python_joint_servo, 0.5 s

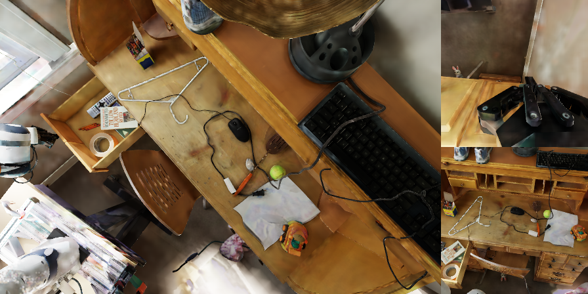R joints 48 49 3 -120 -70 169 125, 283 423 58, 17 -1 -99, 10 99 0, 0. Camera 627 -287 1091, 7 5 -100, 58 -81 0
arm.servo_j([0.839, 0.860, 0.053, -2.097, -1.215, 2.942, 2.174])
arm.gripper.move(0.000)

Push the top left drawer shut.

arm.servo_j([0.795, 0.870, 0.027, -2.057, -1.214, 2.939, 2.115])
